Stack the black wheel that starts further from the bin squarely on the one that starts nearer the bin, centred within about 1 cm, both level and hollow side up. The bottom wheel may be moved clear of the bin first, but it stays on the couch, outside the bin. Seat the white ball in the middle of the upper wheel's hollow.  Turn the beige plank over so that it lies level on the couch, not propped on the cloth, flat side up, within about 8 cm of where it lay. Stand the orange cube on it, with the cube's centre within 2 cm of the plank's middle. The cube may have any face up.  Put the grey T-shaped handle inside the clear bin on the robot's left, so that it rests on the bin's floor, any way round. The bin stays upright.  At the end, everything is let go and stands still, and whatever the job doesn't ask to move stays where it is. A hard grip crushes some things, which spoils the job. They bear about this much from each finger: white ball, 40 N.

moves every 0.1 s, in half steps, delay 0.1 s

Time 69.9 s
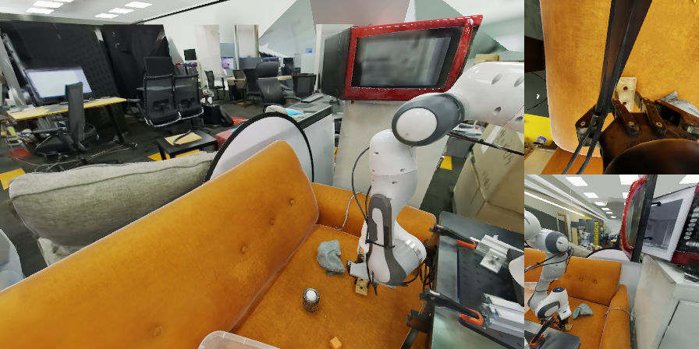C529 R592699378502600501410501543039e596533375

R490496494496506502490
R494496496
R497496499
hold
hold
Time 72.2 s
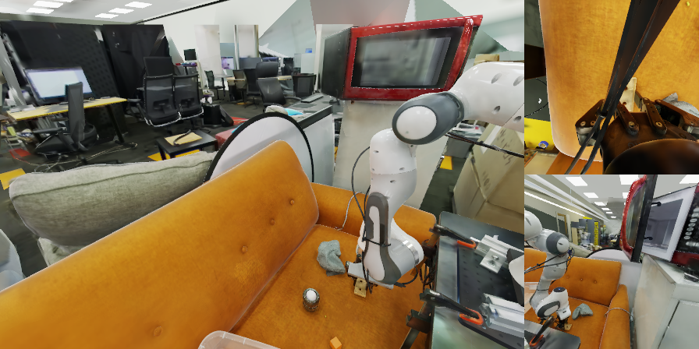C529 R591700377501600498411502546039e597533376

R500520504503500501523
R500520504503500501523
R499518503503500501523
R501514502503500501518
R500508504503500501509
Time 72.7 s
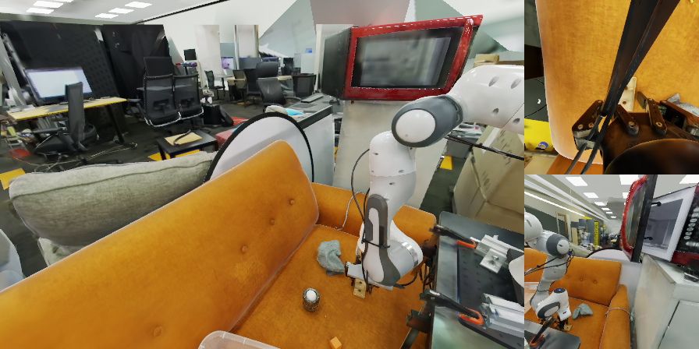C529 R591702377501600498411502546056e597535376

R500502504
R498498505
R500494504
R501496502
R503496501
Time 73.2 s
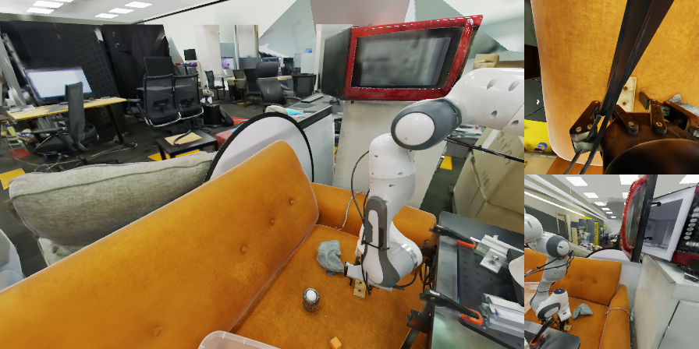C529 R590703378501600499411501546061e598536376

R504496498
R504496498
R503496496
R504482498495500503500
R504468498491500504500
R504452505473500513500
R502434508456500523500
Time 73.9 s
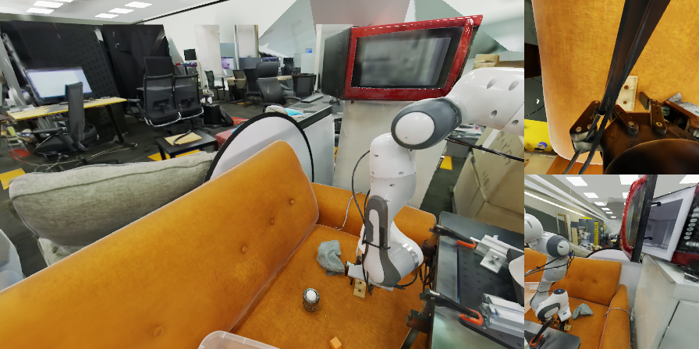C529 R591702378500600499411501546061e601535378

R506422517439502531500
R513414532430502535500
R517414541428502539500
R516420543428502540500
R510436544431500541500
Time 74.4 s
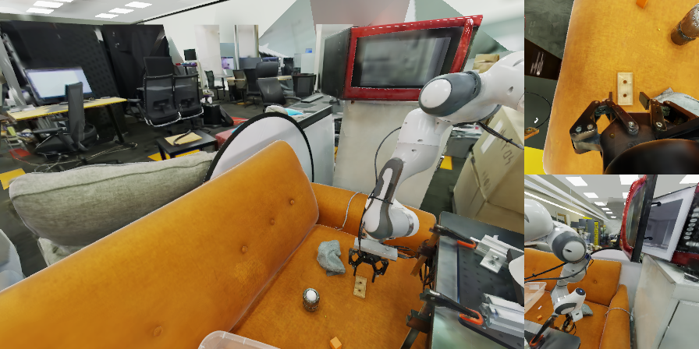C529 R594692381483591463412503547061e634528397

R505452544433500541500
R499478540441498534500
R492500535447500529500
R485522520462500522500
R478532510472502515500
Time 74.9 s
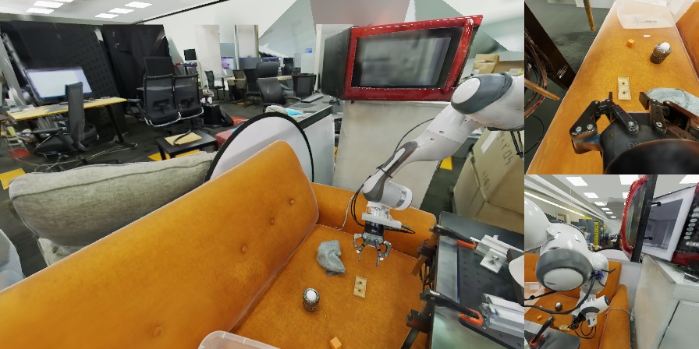C529 R600684390467566433411502546061e660533399

R478526504481502511500
R479512503488502508500
R483500506491502504500
R487492506493502503500
R490488507493500503500
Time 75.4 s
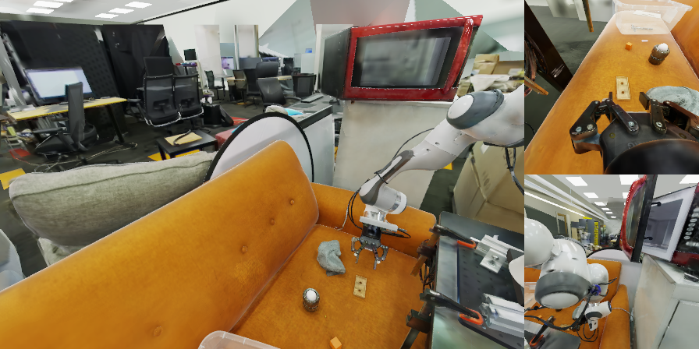C529 R598689390463560429411501546061e661543398

R492488506492500502500
R493492503494500501500
R496496502
hold
R498502496
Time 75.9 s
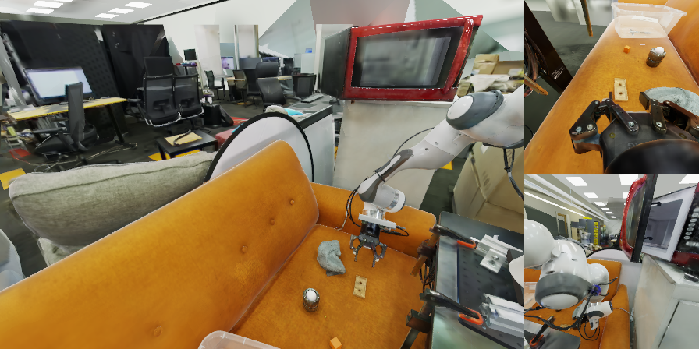C529 R597687391463557427411501546061e661544398

hold
hold
hold
hold
hold
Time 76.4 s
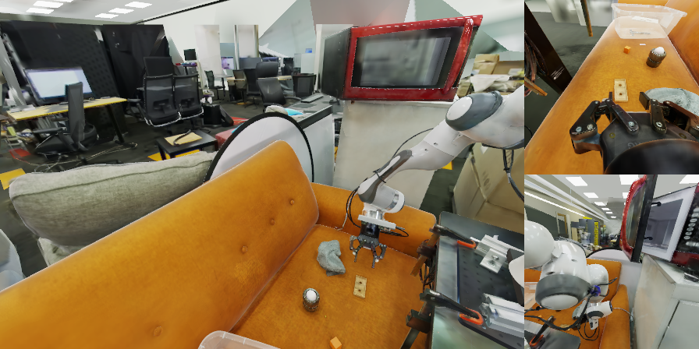C529 R597687390463557427411501546061e660544398

hold
hold
R500512496
R499524489
R494546478500502500500
R490568469
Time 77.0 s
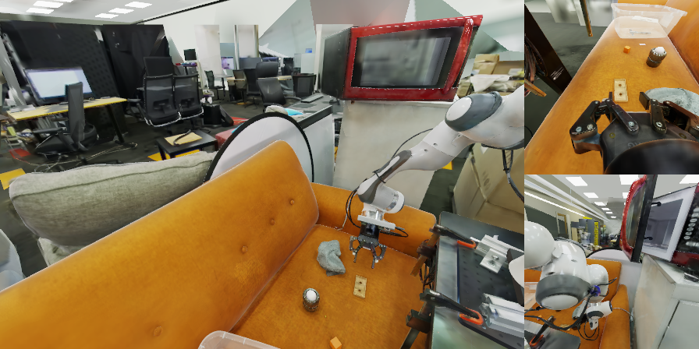C529 R596688390463557426411501546061e660545398

R490576469e465556486
R488578475e458554487
R491564485507500501500
R493550494507498501500
R499532503507498501500
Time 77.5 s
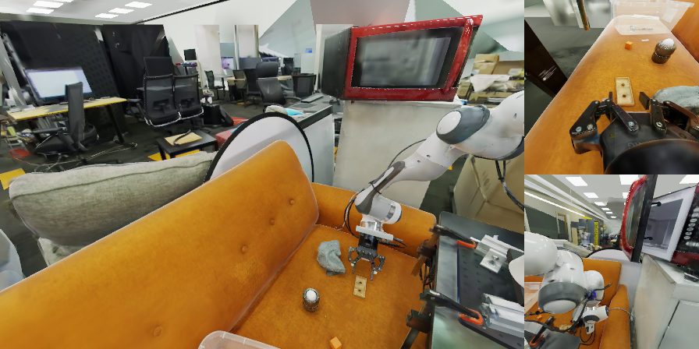C529 R594697383462555426412503547061e655553396

R503522507508500503500
R506516508506500504500
R507514506506500504500
R506514504505500502500e493502499
R505514502505500502500e493502499
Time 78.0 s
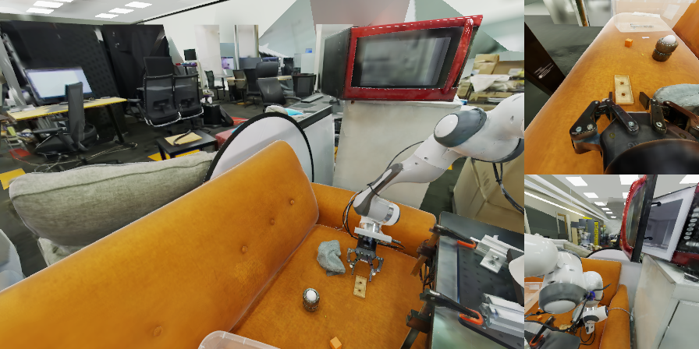C529 R594699384462556426412503547061e654554395

R505514502
R503510501
R500504500503498501460
R500502500500500500460
R500500500500500500460
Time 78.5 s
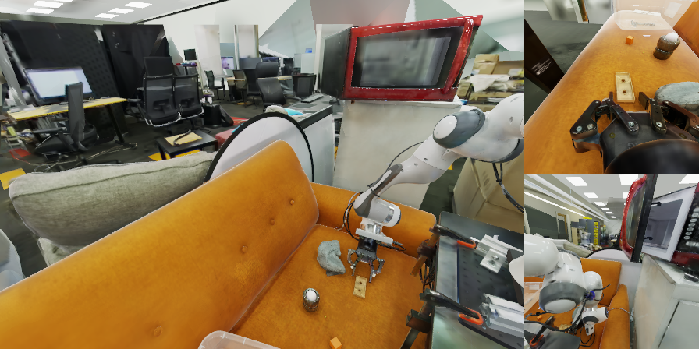C529 R594701384462557427412501547055e653555395

R501498502500500500460
R501498502502500499460
R501498502502500499461
R501498502502500499461
R501498502502500499461
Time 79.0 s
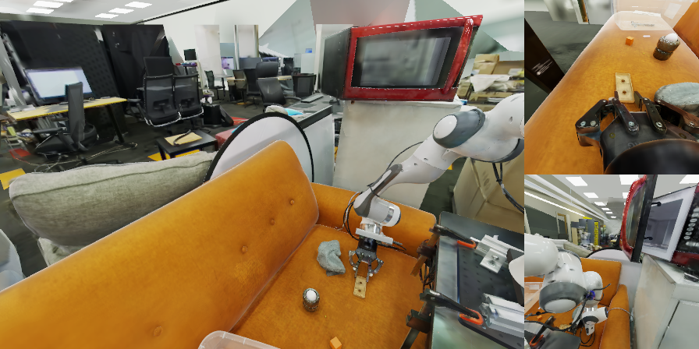C529 R594701384462557427412501547039e653554395

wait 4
R501482502504498503490
R500466500505496506490
R502450499515480528490
R502436495524464551490e534442515
R504430489532450571490e550446512
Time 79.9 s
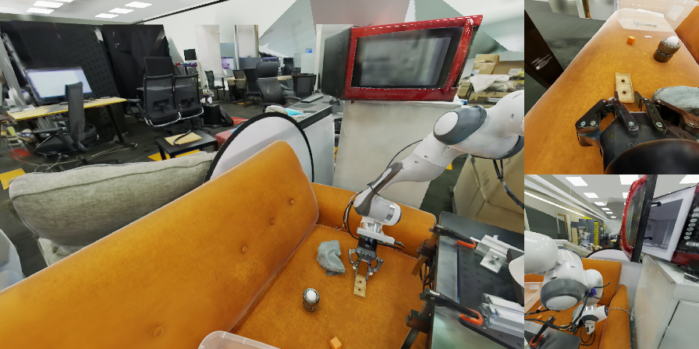C529 R594699385462559429409492542039e654552396

R507430486537442582490
R507434486541438587490
R506440484543436590490
R503442483545436591490
R501444484546436593490e577480495
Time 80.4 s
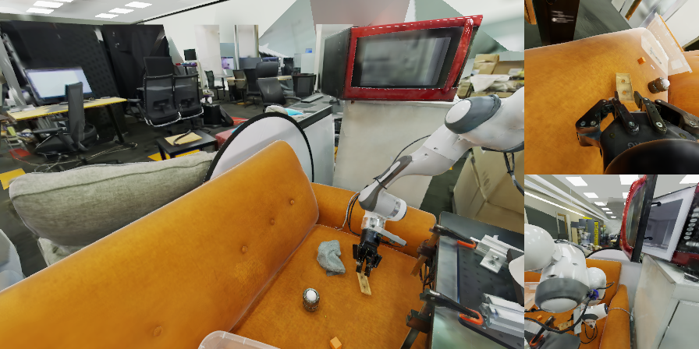C529 R594691384460558430419442498039e661546397

R499446485548436592490e572482493
R499448485550434591490
R496448486552434591490
R494450487552434591490
R493452486553436592490e567498482
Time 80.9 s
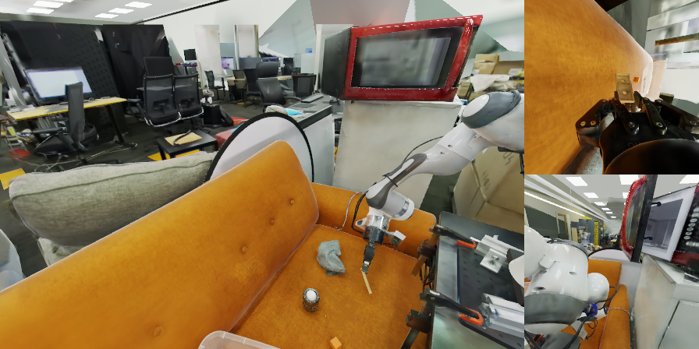C529 R594686382456557430473418450039e672545396

R490458483553438592490e564502481
R486464480553438594490
R481470478553438594490
R475478479553442594490
R472486478553444594490e549538472
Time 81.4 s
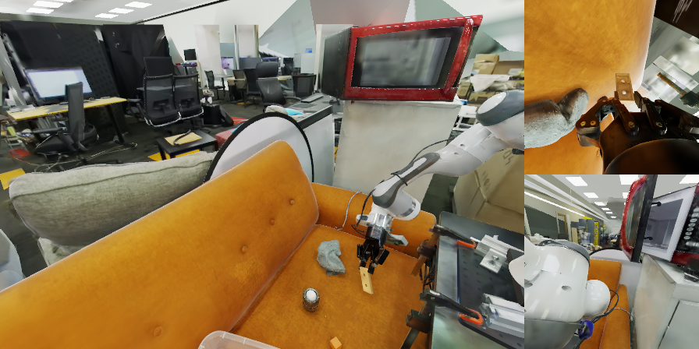C529 R592680379453555430547448428039e681546393

R473494480546452584490e535536477
R476498482543458573490
R478502486532470553490
R479502488523478540490
R484498494513488527490e506516493
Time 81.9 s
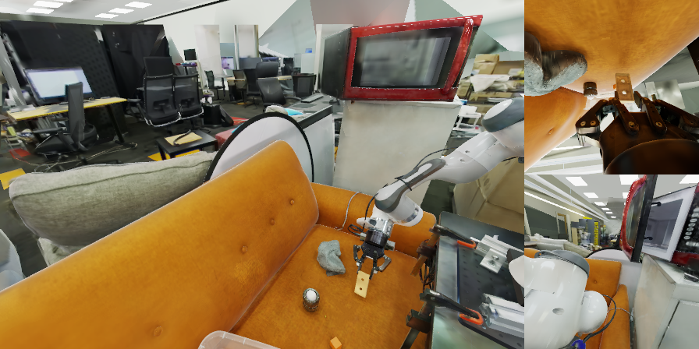C529 R589682374450552431577490437039e684550391

R487496502509494518490e505508496
R492492506503498512490
R495492504502498508490
R497492504501498506490
R497492504
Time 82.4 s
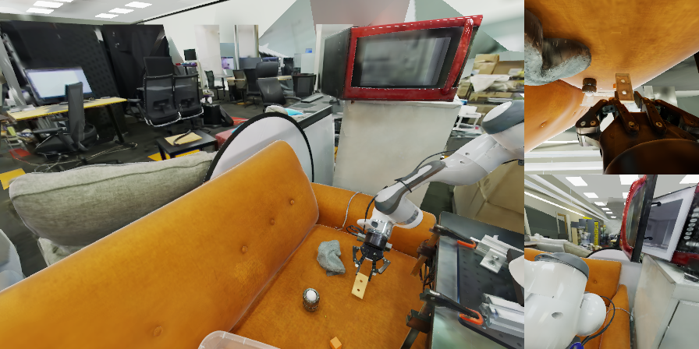C529 R587682374448551431579497439039e684551391

R497492504
R497492504
R497494504
R499494503
R501494502
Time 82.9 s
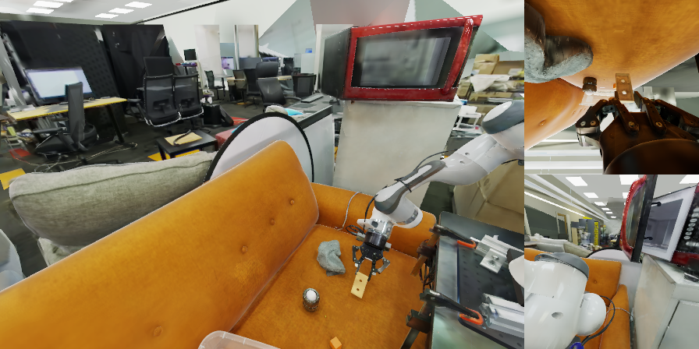C529 R587682374448551431579499439039e684551391

R502496499
hold
hold
hold
hold
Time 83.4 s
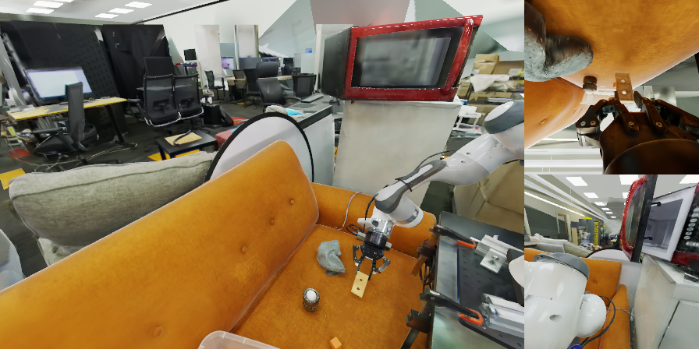C529 R587681374448550431579499439039e685551390

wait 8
R500512500
R500524500
R502538504
R507548506e459516511
R515550513503498496490e452506516
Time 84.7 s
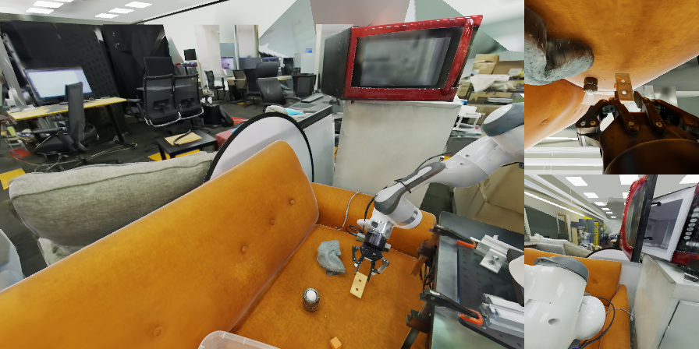C529 R587683375447549431579500438039e684553390

R524550522506498493490
R527548529513496485490
R530550535522496481490e445466528
R536560538526496476490e439464531
R543570544532496474490
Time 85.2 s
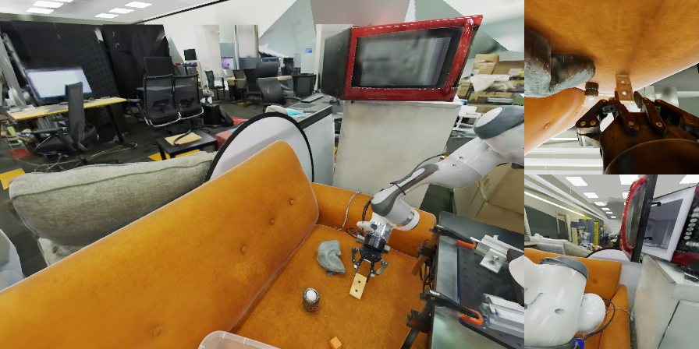C529 R588688377447551432578499438039e680554391

R540570538527496478490
R535566528521496483490
R529556519515498489490e452498511
R525548515511498490490e454498511
R520542510511498490490
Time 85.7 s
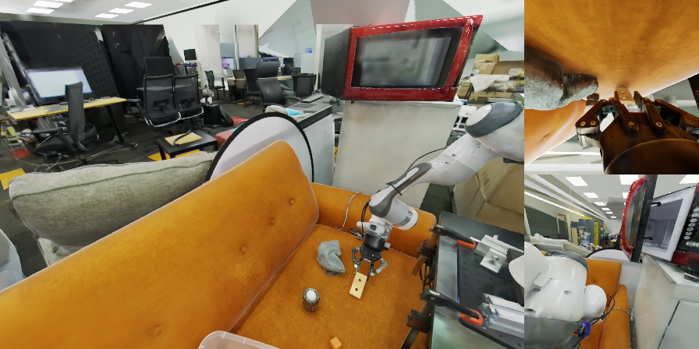C529 R592694382451559437579499438039e675552394

R517534508511496490490
R514528507509496491521
R514526507509498491521
R516524506507498492521
R511516504506498495516
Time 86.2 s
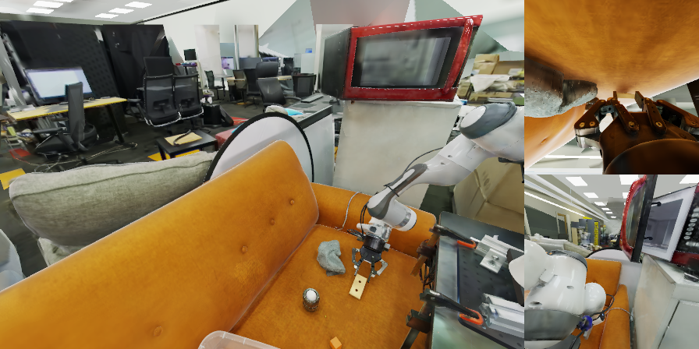C529 R593698383452562438579499439048e672552394

R504504505504500498507
R500496504
R500492504
R501492502
R503492501
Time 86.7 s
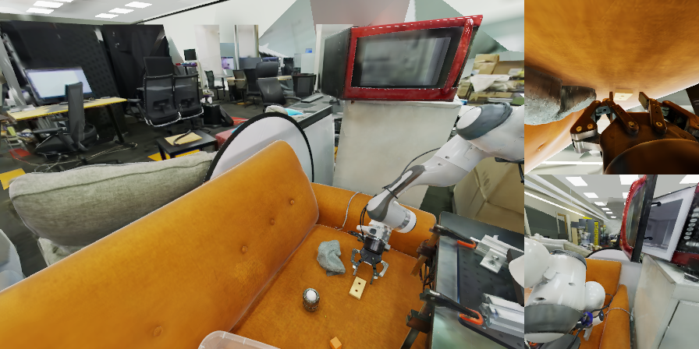C529 R594700383454565439579499439060e670552395

R502492499
R501494497
R500494496
R495476494
R488460493
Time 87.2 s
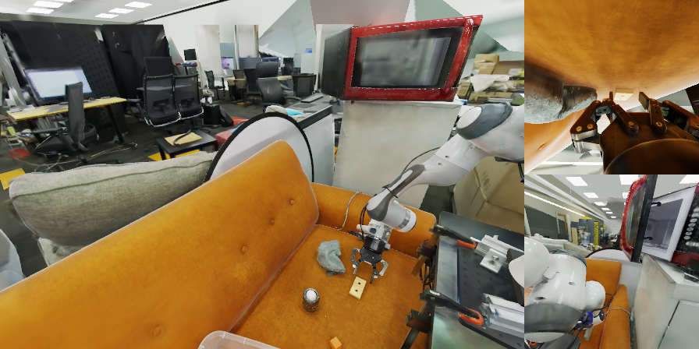C529 R594700384454565439579499439060e669551395

R448436478511506490500
R409418466524514480500e437398530
R375416437538522464500
R362420410545524450500
R370434389546524443500
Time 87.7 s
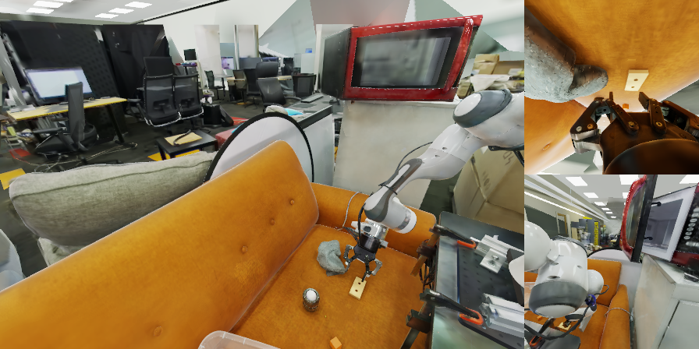C529 R581691380454575453573501432060e660542397

R412450411536516454500
R420460414540518453500
R427468415541526447494
R420474401545532441494e178400221
R413480371551536434495e181402091
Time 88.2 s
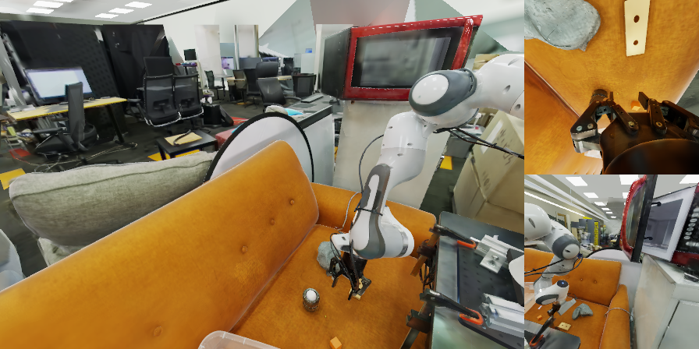C529 R564685360477594476564497424056e613527386

R417486371548532438500e234422049
R405482370548532446500e301442019
R400486359546534447500e372472005
R395490344543534451500e439502020
R400496353536530463500e479520101
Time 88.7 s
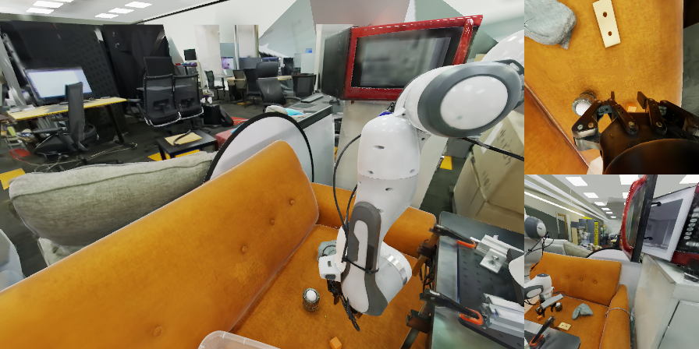C529 R561685346506600495555493417053e579517341

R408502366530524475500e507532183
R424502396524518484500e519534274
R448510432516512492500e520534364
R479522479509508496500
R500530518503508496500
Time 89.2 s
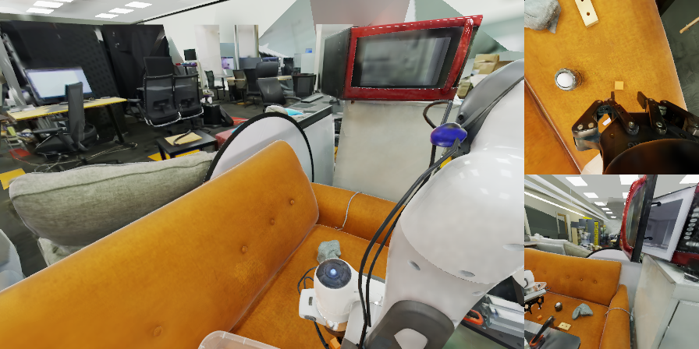C529 R549682325517598508548499412053e577516296

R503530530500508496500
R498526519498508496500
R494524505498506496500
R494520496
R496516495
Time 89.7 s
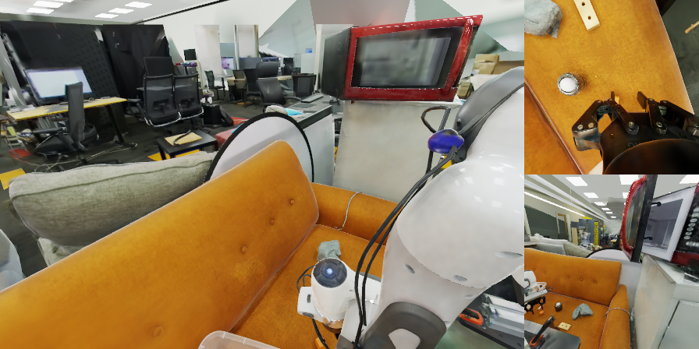C529 R549684329519598508544499410053e577519295

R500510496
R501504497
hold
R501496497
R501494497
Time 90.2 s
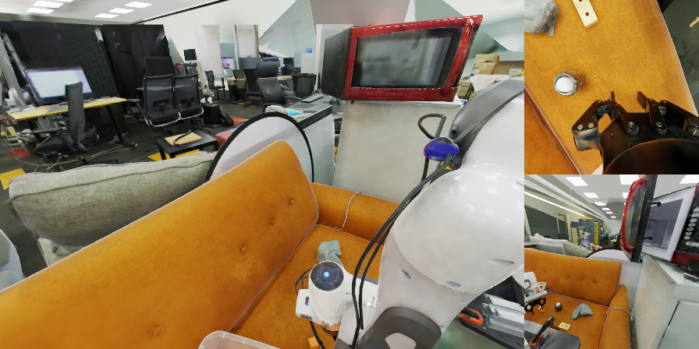C529 R548686328519598508543499410053e576521296

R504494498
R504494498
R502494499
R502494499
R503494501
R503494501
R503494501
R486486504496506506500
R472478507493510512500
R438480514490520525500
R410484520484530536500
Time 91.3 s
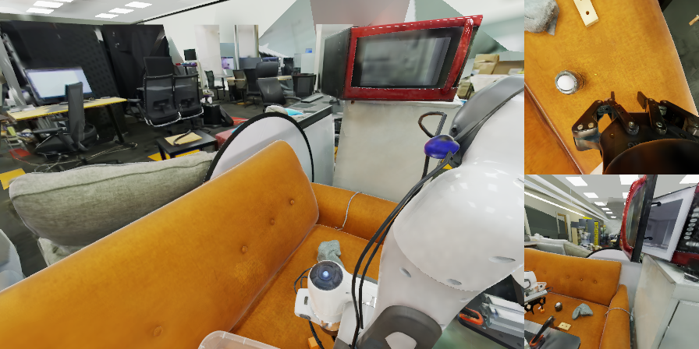C529 R546685328518598508542499409053e576520297

R420502518485526534500
R436520515486520527500
R460522510491512518500
R474520501495506513500
R483520497500502509500
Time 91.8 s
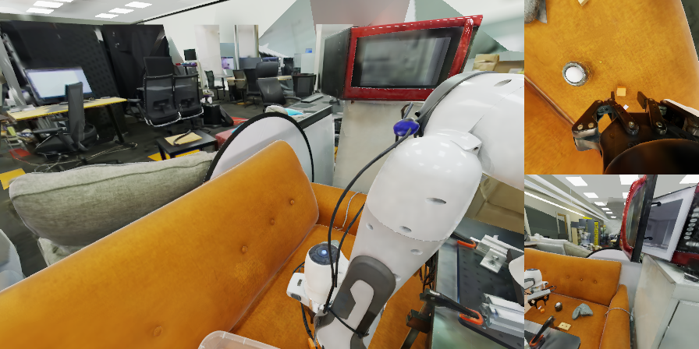C529 R536684331504600498529497404053e574519310

R488520497502500508500
R488520499502500508500
R488518503502500508500
R491518504
R494512505
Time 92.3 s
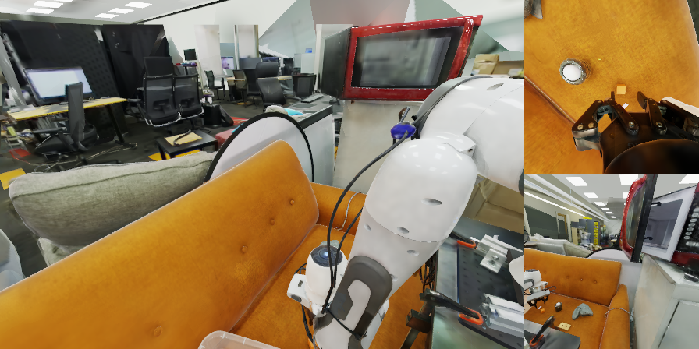C529 R535685330502600499529498404053e574520311

R494506505
R495500503
R496498500
R499496498
R503496496
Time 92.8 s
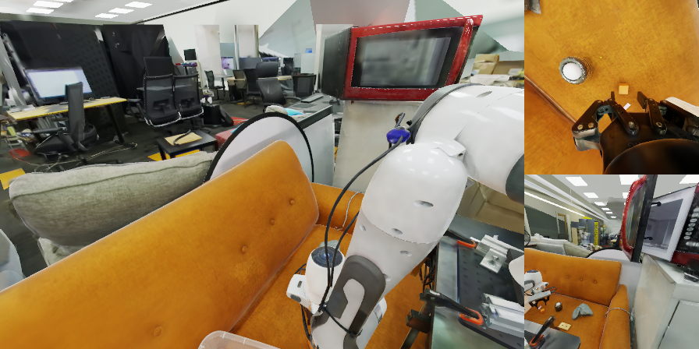C529 R534687331500600499529499404053e573522313

R503496496
R504496498
R504496500
R504496500
R504496500
R504496500
R502510499
R499524498
R499550498499502498500
R496576497500504500500
R493586499
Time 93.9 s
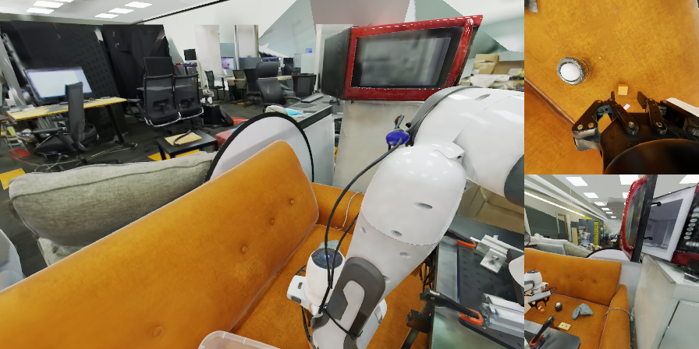C529 R535689331501600499529498404053e573524313

R490588498
R488572499
R485554501
R485536501
R482522500
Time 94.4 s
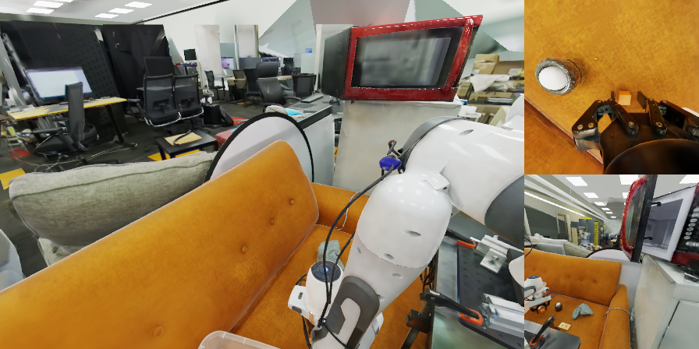C529 R536700330501600498529498404053e573534313

R485516501
R487512500
R489512501500504500460
R492512502500504500460
R494512501500502500460
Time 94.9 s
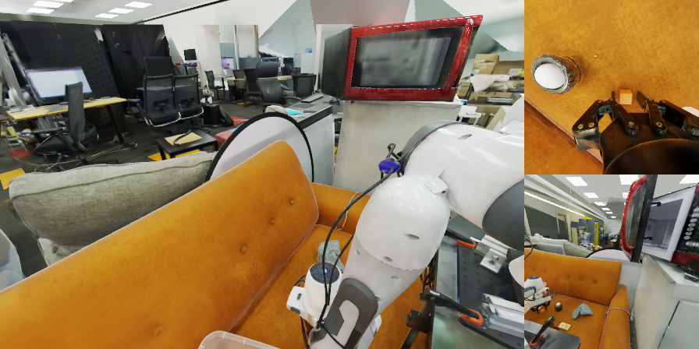C529 R534701330500600498528498404047e573535313

R498510501502500499460
R498506501501500497466
R499504503501498497474
R501504502501498497474
R501504502501498497474
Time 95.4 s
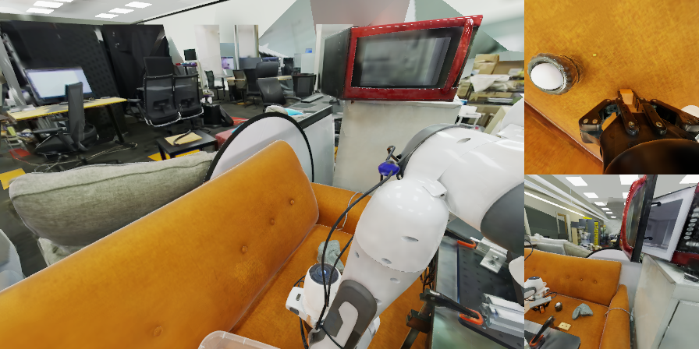C529 R534701330500600498527498404026e574537313

hold
hold
hold
R503504501
R505488502
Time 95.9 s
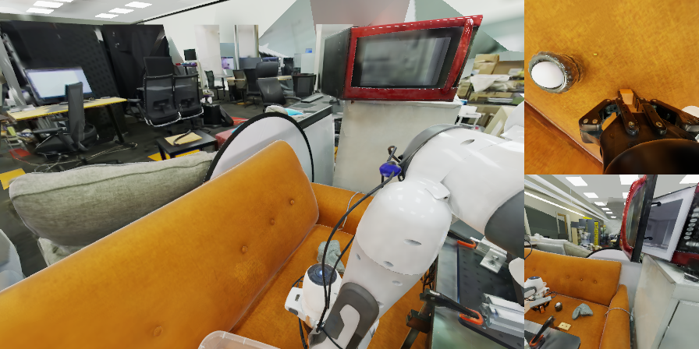C529 R533701330501600499528499404026e574536312

R509472505
R536446529
R565420553e496406581
R603410582e502392630
R626406593
R640414600494496501490
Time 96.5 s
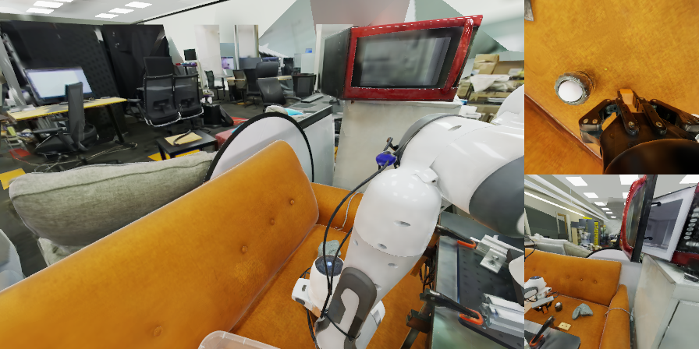C529 R541698339502600502526501404026e574532320

R644422600494494501490
R643432596495494503490
R641442593495494503490
R635452589497494504490
R630458587497494504490
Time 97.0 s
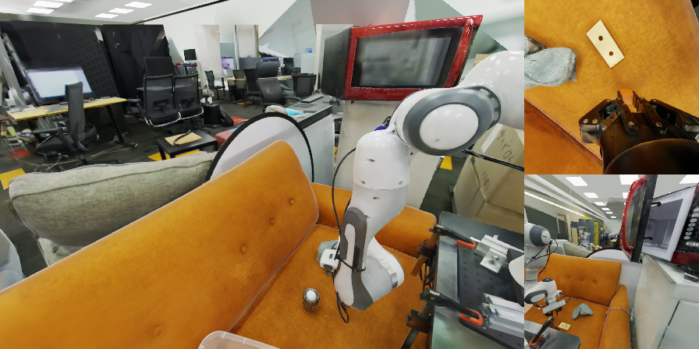C529 R568694362503600500526499403026e581526353

R610466574499492503490
R593474560500492504490
R560482538500492504490
R539488521500494504490
R519486507502494504490
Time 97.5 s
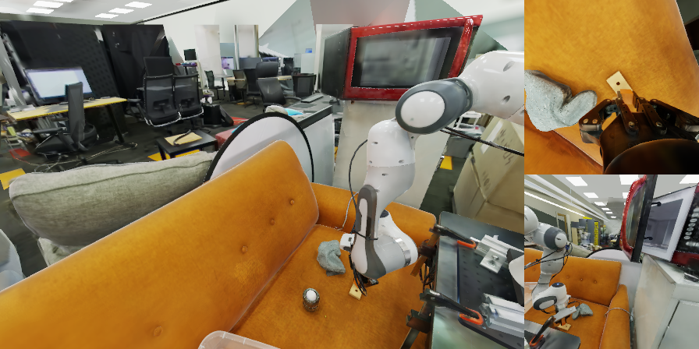C529 R588694376503600498526498403026e595527374

R506482499504492503490
R499478498504492505490
R495476498504492505490
R495476498504494503490e503480501
R496476497504494503490
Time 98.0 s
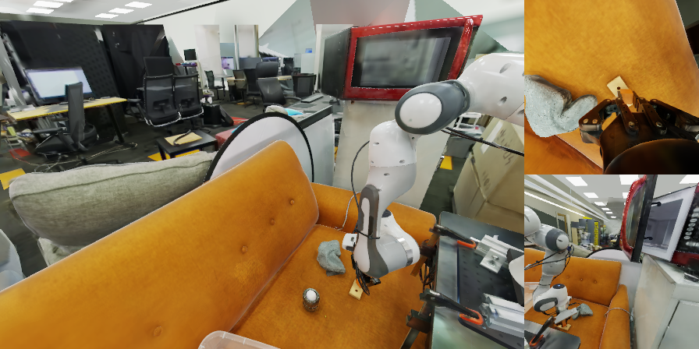C529 R590695377502600498526498404026e597528376

R498476496
R500478496
R498480496
R498484501
R499490503
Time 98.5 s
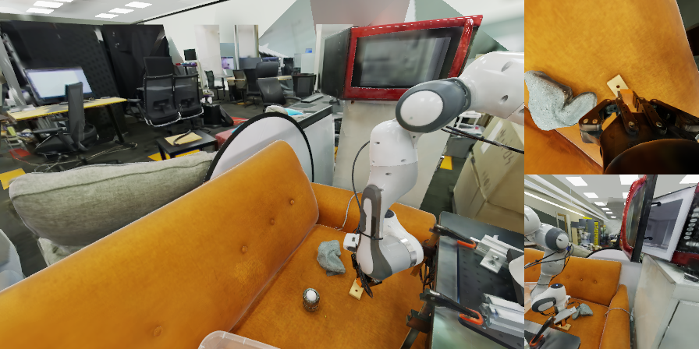C529 R589693376502600500529500404026e597527376

R501496502
hold
R501504497
R501506497
R499506498
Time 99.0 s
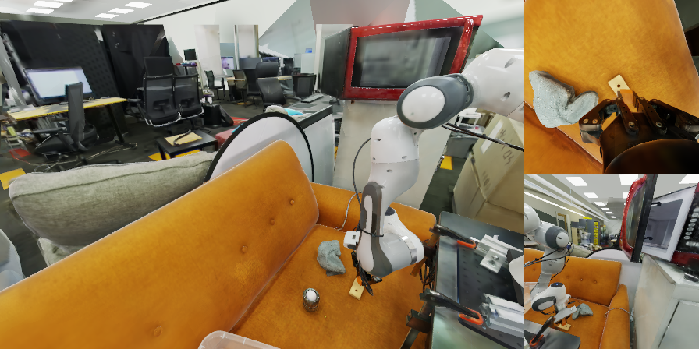C529 R589691377501600500529500404026e597525376

R499506498
R499506498
R499506498
R499504498
R500504500
R498504501
R498504501
R495516503
R493528503
R493542503
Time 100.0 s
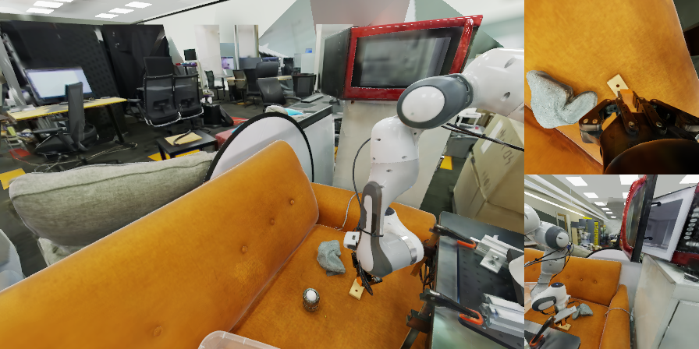C529 R589692376501600499529499404026e597526376

R495552504
R497548504
R498542505
R501530506
R500520509
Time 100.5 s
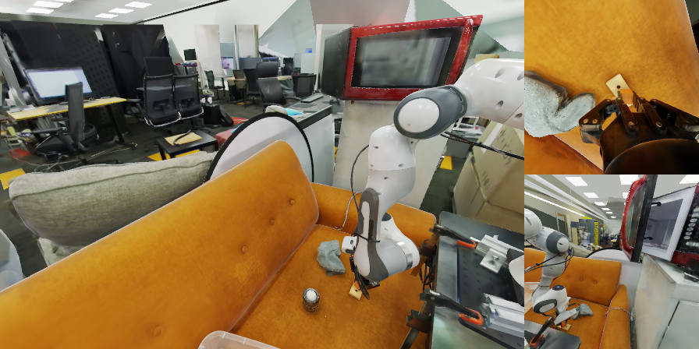C529 R588698376501600498528498404026e597531376

R502512508
R502510508
R502510508502498499522
R502510508502498499522
R502510508502498499522
